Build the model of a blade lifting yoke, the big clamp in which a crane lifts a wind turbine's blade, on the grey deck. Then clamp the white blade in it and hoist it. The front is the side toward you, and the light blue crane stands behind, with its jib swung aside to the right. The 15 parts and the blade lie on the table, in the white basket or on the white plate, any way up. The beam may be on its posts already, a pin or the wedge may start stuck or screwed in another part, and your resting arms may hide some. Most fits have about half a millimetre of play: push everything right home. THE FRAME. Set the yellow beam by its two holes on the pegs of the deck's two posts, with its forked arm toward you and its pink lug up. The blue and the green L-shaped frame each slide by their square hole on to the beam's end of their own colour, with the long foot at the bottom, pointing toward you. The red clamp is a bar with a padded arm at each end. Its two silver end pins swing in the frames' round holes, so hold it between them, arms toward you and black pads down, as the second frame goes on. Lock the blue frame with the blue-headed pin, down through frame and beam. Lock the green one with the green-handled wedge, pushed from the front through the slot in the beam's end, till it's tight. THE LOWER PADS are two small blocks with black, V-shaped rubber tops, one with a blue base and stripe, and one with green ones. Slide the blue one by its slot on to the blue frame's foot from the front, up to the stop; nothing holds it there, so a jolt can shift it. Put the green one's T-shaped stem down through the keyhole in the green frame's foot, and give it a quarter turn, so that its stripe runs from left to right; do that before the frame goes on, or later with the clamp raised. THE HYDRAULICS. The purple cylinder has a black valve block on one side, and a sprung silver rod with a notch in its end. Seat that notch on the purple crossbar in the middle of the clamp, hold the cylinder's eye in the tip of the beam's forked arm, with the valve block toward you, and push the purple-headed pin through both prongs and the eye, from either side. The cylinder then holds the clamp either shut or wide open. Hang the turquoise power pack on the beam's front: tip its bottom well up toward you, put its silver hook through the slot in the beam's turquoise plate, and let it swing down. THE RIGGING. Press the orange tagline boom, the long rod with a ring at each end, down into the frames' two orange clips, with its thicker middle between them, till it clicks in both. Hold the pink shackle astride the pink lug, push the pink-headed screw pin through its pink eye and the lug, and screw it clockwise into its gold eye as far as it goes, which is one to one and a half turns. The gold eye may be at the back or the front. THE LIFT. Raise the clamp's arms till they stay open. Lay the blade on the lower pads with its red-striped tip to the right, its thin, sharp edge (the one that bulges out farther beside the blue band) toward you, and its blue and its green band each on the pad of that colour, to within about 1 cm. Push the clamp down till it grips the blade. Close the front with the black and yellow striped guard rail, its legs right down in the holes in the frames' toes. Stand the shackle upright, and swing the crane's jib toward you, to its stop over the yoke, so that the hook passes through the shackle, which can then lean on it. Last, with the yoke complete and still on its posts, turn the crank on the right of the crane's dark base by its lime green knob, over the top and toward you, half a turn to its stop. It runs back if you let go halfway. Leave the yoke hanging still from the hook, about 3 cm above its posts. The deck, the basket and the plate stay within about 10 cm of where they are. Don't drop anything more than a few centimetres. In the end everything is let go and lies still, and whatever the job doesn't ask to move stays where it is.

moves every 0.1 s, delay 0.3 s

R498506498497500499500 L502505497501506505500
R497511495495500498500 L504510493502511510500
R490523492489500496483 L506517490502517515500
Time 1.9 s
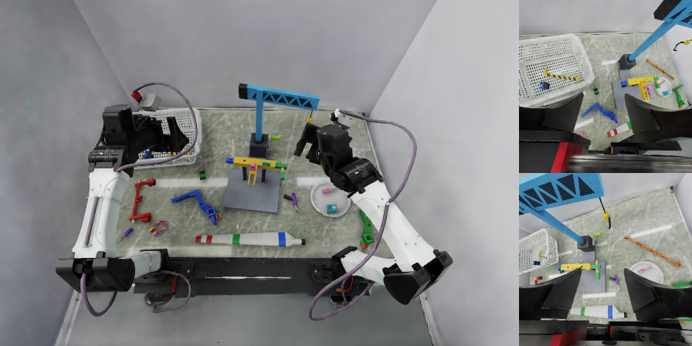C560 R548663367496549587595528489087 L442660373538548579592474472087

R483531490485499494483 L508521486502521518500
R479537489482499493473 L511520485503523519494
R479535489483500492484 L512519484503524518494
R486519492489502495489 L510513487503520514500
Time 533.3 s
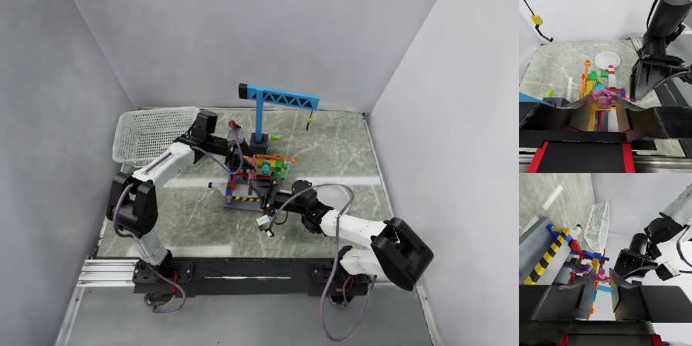C560 R499691346406518529482402503028 L505684366597521487487499401045

R511495503503525505500
R511495503502525506500
R511498502502525505500
R511500503501524505500
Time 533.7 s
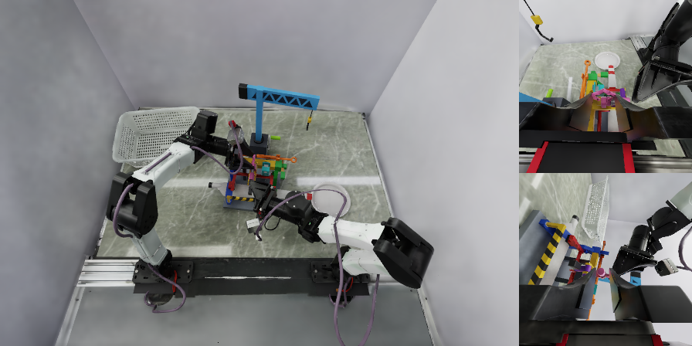C560 R498690346413517546483402503028 L505684366597521487487499401045

R511498503502524505500
R510494503502524506500
R508490503503523507500
R506487504504523508500
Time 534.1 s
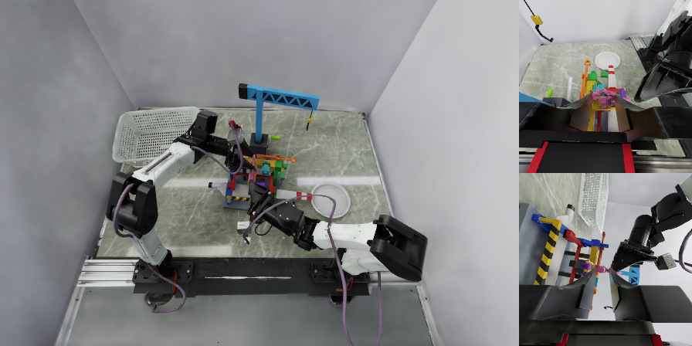C560 R498691345423515562484401504028 L505684366597521487487499401045

R506486505504522509500
R506489505503522509500
R507490504503521509500
R507490503503521508500
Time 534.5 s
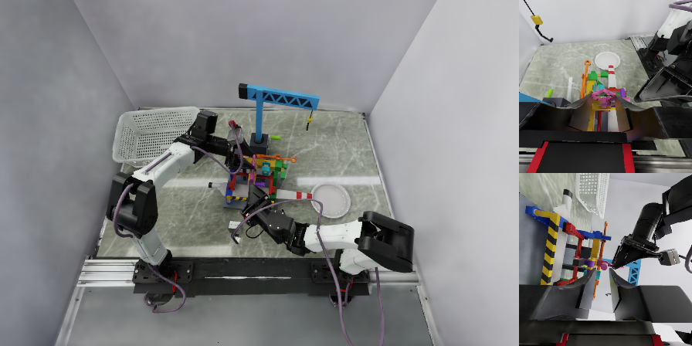C560 R499692345436514576484401505028 L505684366597521487487499401045

R507491502503521508500
R506492502503520507500
R505494501503520507500
R505495501503519507500
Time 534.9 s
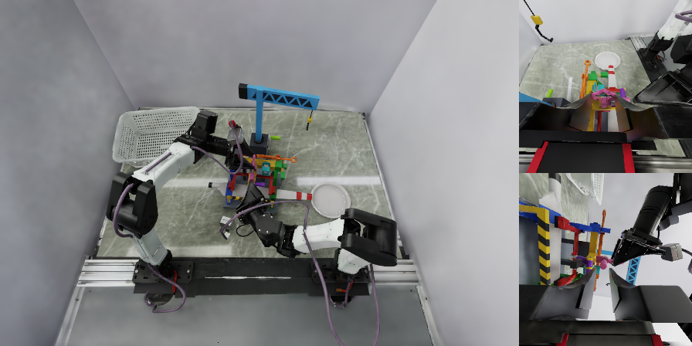C560 R498691346451510586487401504028 L505684366597521487487499401045

R505496500503519507500
R505496500503519506500
R504496499503518506500
R504497500502517505500
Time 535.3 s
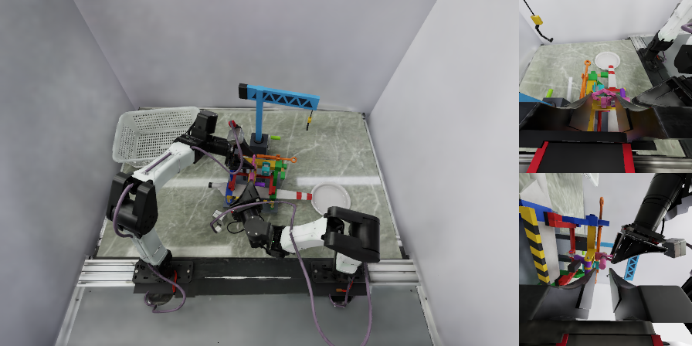C560 R498691348466506594490401503028 L505684366597521487487499401045

R505497501502517504500
R506498502502516503500
R506499503502515502500
R506501502502511501500
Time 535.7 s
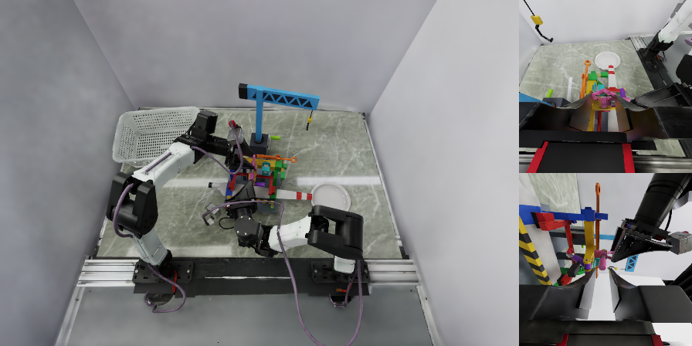C560 R497691349482503598494400502028 L505684366597521487487499401045

R505500501501509500500
R505499500501506500500
R504497500501504500500
R504498499
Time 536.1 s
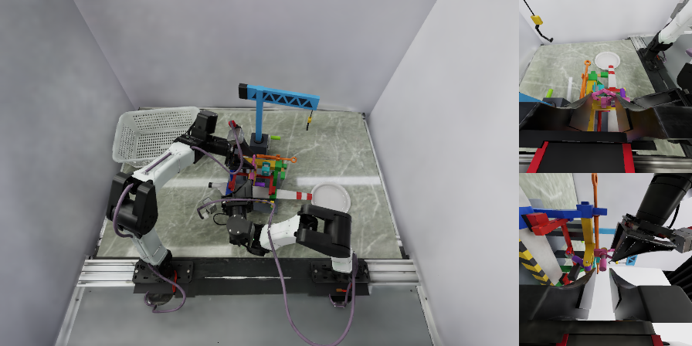C560 R497692350493501600496400501028 L505684366597521487487499401045

R504500499
R503500499
R503501500
R503501500
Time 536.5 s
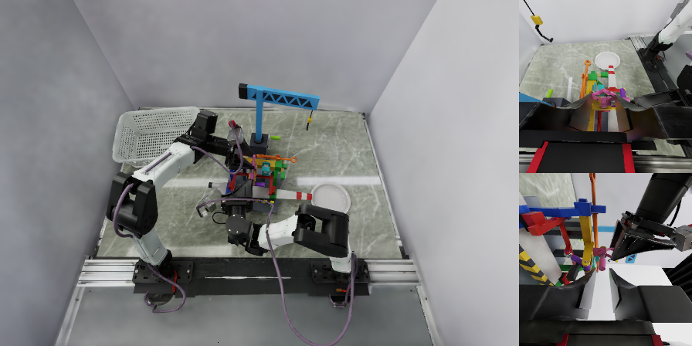C560 R497691350495500600497400500028 L505684366597521487487499401045

R502501500
hold
hold
hold
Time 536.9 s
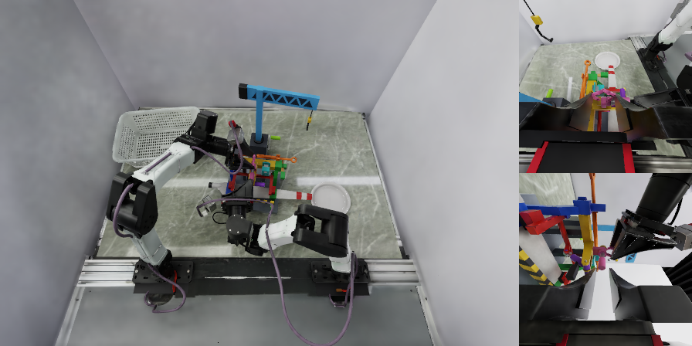C560 R498691350497500600497400500028 L505684366597521487487499401045

hold
R502502503499503500500
R503502506499506499500
R503502509499508499500
R502501511500508500500
R501500510500508500500
